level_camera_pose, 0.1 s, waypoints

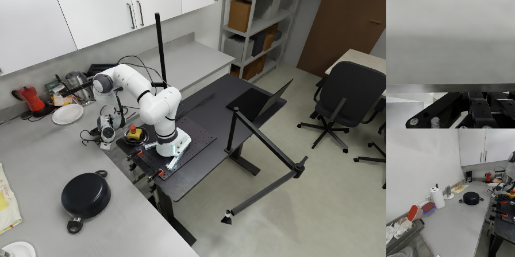R -668 1290 1107, -39 79 47, 73 -5 68, 3. Camera 1187, 0 72 69, 100 0 0
R333823527461579547573495568003

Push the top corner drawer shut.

R339817518468587538564491576060
